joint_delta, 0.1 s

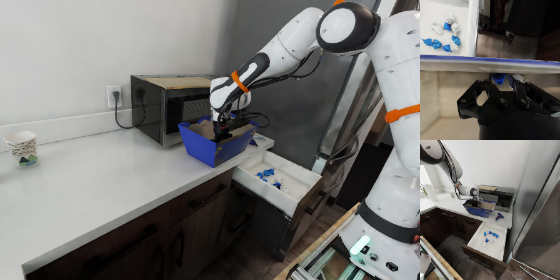R joints 10 34 -1 -106 -1 128 -6, 571 85 35, -22 -6 -97, -26 97 0, 51. Camera -27 661 496, 70 -57 -43, -58 -80 13

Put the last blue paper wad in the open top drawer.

R499524500509500513500501
